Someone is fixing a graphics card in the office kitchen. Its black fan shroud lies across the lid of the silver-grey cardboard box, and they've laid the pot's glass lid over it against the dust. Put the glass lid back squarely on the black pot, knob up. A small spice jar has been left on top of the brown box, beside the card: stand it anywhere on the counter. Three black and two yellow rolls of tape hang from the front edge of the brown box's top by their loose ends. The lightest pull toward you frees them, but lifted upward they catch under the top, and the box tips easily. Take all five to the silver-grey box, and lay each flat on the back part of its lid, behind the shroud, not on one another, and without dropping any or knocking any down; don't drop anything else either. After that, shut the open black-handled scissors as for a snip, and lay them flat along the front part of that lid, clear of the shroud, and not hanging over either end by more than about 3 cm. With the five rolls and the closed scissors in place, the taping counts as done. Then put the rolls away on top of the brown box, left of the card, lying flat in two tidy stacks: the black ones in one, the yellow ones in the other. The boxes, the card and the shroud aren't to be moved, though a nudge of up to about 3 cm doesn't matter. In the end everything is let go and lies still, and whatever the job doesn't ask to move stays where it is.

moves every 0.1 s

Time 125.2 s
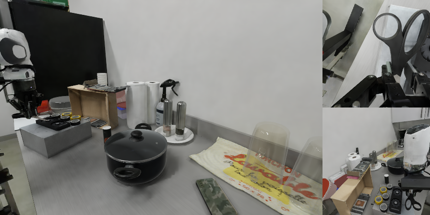C518 R359568415500600499531501595021e364416341

R498536508
R502531505
R501526505
R499521505
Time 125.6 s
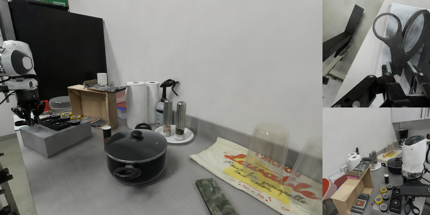C518 R359578416499600498532502595021e370421349

R498519505
R497517505
R498512504
R498507504
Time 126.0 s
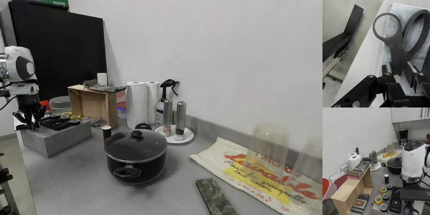C518 R359583416499600498532502595021e371425354

R499503504
R499501503
hold
hold
